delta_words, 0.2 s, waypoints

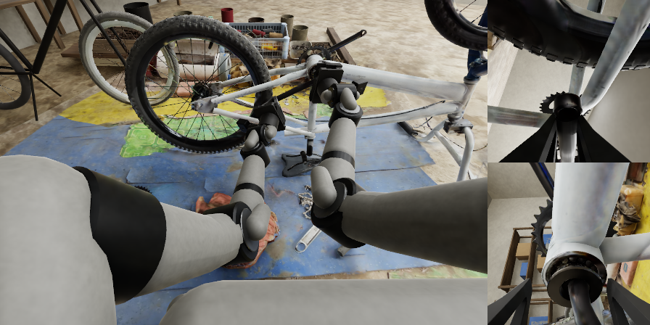R 227 340 711, -3 1 100, -3 100 -1, 65. L 94 416 680, 25 -13 96, -46 -89 0, 16. Base. Camera 786, -1 72 70, 100 1 0

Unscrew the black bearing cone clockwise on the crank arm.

R left 3 up 4 away 2 tipright 14 open 1 L right 0 tipaway 0 close 6 B500500500
